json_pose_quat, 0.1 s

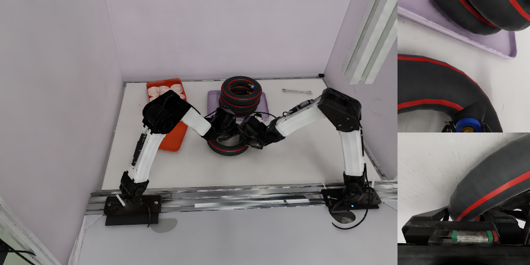R 304 -60 26, 70 14 -70, 16 93 34, 45. L 341 -14 45, 60 -54 -58, -6 -76 65, 19. Camera -560 187 939, 71 -3 -71, -4 -100 0
{"right": {"position": [0.304, -0.060, 0.026], "rotation": [0.362, 0.139, 0.912, 0.132], "gripper": 0.045}, "left": {"position": [0.341, -0.014, 0.045], "rotation": [0.337, 0.886, 0.086, 0.308], "gripper": 0.019}}

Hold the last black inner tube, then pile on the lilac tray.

{"right": {"gripper": 0.034}, "left": {"position": [0.343, -0.015, 0.044], "rotation": [0.335, 0.886, 0.062, 0.313], "gripper": 0.015}}
